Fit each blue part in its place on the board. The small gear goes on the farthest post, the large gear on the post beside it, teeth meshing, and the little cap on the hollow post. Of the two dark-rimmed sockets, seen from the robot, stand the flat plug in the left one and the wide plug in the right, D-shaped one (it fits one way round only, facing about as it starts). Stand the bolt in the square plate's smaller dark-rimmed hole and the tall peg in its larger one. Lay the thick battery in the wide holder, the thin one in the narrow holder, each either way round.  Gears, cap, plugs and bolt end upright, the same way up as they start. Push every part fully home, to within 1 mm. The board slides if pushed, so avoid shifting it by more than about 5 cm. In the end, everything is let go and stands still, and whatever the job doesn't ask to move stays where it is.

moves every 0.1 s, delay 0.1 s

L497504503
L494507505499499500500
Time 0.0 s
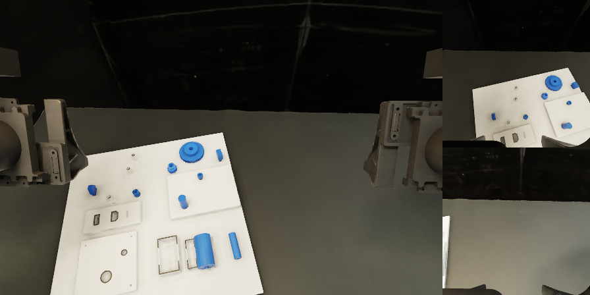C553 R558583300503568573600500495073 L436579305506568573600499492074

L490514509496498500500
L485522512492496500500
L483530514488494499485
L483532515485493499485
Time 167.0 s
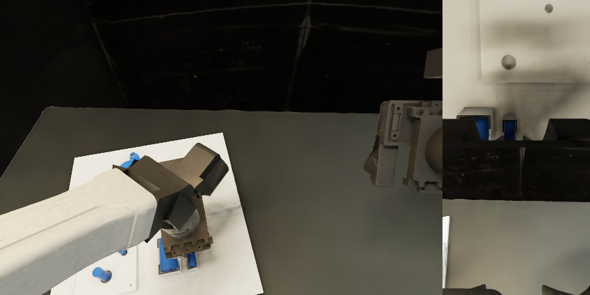C553 R558583300503568573600500495073 L481630285500598519598497519024

L495489500502500502500
L495486501503500502500
L495476500503500502500
L496467499
L495454498501500500510
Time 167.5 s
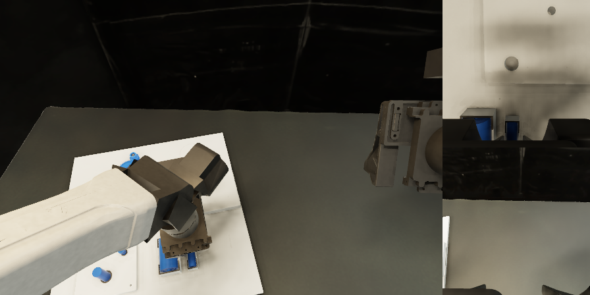C553 R558583300503568573600500495073 L480629285498598519598499519024

L495445497501501498510
L488447491500501498532
L481453484497501499525
L476463481495501500515
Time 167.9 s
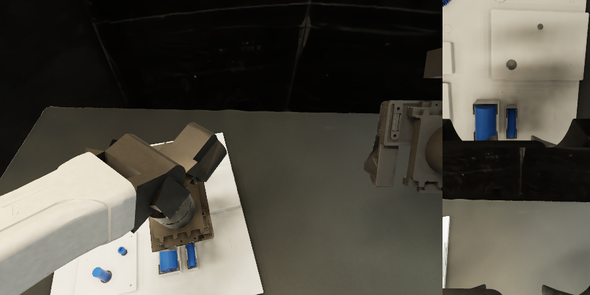C553 R558583300503568573600500495073 L479617285499598522598497519055

L478470481495501500500
L486477484496502499500
L493481488498502498500
L497485491498502498500
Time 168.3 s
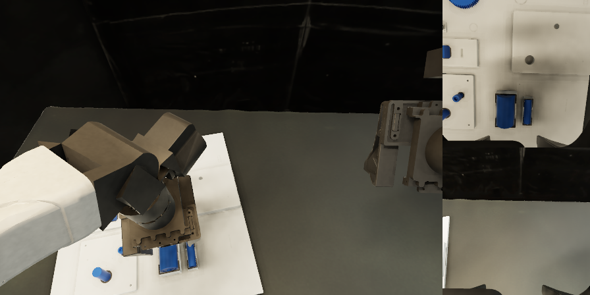C553 R558583300503568573600500495073 L473612282496598519598500521061

L499486493499502498500
L499486494499502497500
L500486494499502497500
L501487496500502497500
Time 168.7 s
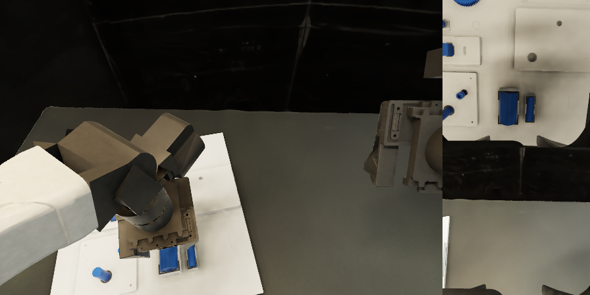C553 R558583300503568573600500495073 L472611281496598518598501520061

L502490498
L501495499
hold
hold
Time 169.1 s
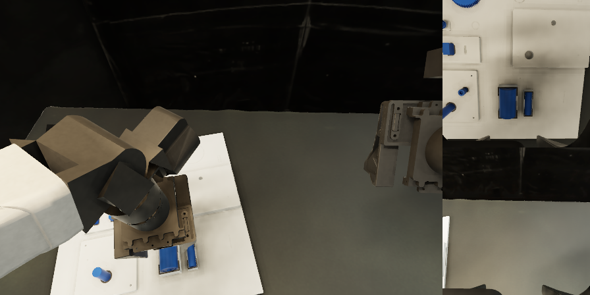C553 R558583300503568573600500495073 L473608280498598518598498518061

hold
hold
hold
hold
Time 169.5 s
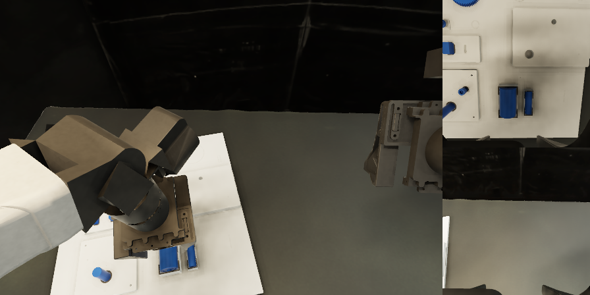C553 R558583300503568573600500495073 L473608280499598518598498518061

hold
hold
hold
hold
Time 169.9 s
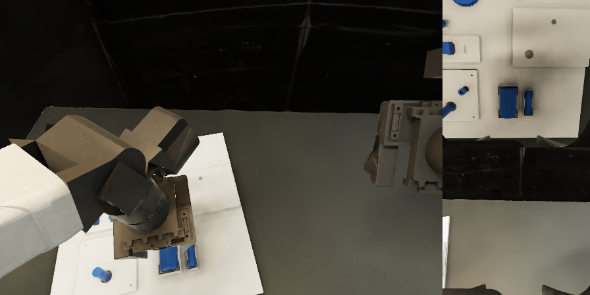C553 R558583300503568573600500495073 L473608280499598518598498518061

hold
hold
hold
hold
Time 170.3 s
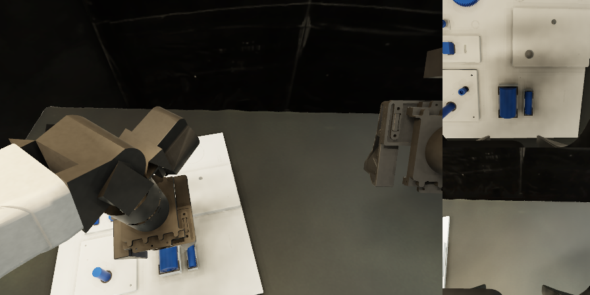C553 R558583300503568573600500495073 L473608280499598518598498518061

done
